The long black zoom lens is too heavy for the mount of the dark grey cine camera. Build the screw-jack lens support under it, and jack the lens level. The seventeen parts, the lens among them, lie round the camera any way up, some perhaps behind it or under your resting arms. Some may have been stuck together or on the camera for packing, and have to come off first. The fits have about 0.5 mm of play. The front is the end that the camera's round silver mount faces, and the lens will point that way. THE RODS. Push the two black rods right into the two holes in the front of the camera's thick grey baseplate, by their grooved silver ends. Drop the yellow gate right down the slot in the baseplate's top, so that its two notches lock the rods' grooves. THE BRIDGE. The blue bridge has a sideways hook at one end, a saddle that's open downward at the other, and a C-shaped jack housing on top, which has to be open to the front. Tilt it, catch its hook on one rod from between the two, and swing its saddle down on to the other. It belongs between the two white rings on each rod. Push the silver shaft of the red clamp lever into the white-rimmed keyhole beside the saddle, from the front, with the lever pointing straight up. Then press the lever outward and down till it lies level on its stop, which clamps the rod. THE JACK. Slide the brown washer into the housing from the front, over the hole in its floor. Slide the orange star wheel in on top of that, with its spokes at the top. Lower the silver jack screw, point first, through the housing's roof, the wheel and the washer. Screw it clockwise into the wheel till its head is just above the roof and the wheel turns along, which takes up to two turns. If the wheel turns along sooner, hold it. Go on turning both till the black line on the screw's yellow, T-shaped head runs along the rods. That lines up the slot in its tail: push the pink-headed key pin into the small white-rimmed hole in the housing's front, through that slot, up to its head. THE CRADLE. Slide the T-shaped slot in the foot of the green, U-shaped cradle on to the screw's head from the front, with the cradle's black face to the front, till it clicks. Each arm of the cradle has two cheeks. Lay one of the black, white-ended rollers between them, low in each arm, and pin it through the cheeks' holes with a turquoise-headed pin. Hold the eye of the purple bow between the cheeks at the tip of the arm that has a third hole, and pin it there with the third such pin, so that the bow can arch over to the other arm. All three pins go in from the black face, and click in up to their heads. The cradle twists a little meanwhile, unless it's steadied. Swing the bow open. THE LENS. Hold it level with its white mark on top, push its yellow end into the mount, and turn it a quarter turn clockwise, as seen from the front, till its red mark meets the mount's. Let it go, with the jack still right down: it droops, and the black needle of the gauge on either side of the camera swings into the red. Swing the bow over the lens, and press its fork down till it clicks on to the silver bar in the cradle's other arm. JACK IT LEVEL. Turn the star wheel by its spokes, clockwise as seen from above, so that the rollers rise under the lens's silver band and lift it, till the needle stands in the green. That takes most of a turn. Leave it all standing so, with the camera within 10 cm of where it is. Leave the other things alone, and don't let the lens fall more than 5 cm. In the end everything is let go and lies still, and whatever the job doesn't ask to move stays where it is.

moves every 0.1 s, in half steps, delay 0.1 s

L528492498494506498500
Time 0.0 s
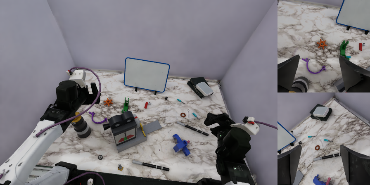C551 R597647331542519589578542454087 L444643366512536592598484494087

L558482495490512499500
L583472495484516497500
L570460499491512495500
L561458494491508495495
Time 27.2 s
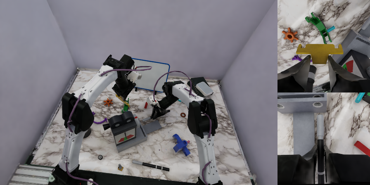C551 R526694358429563469460501592015 L483665375519596520574499433037

R503496497
R503496499
R502496501
hold
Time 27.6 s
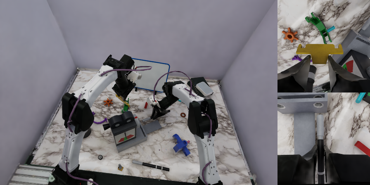C551 R526694358429563469460501592015 L483665375519596520574499433037

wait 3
R497500497
R492498493
R490498491
R485496489
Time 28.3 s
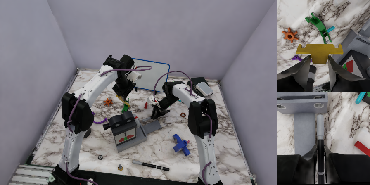C551 R526693357429563469460501592015 L483665375519596520574499433037

R482498490
R483498493
R489500496
R494502500
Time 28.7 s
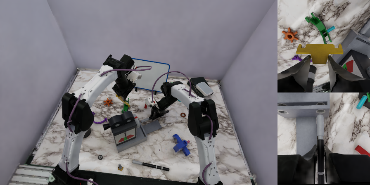C551 R524692356429563468459500591015 L483665375519596520574499433037

hold
hold
hold
hold
hold
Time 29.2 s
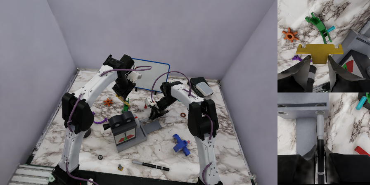C551 R523692356429563469460500592015 L483665375519596520574499433037

hold
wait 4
R501502498
R495502496
R489502495
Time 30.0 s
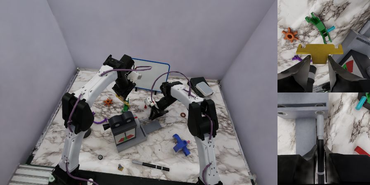C551 R523693356429563469460501592015 L483665375519596520574499433037

R483500493
R481496494
R482494497
R478492495
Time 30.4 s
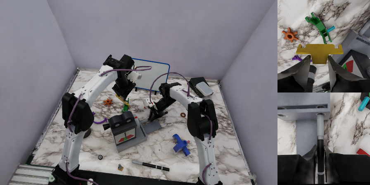C551 R522694355430564468460502592015 L483665375519596520574499433037

R473492494
R469492492
R465494491
R460494487503496505490
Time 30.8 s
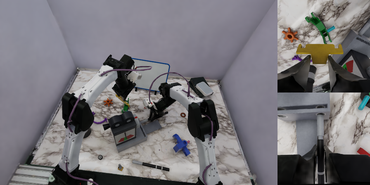C551 R522693355431565470462502592015 L483665375519596520574499433037

R456494486502496507490
R452494485502494507490
R500500500500500500490
hold
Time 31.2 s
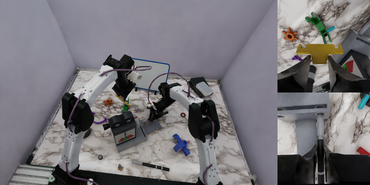C551 R522693355432567471463502593015 L483665375519596520574499433037

hold
R496500499
R501500503499498504490
R505498506498496508490
R510496509499494510490
R513496512496494511490
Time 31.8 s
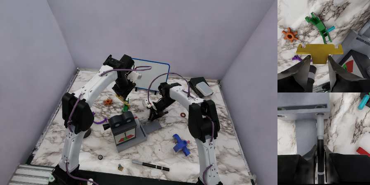C551 R522692355432567471461500592015 L483665375519596520574499433037

R510502509495496511490
R509512505491498508490
R506514500492498504490
R504514499493498502490
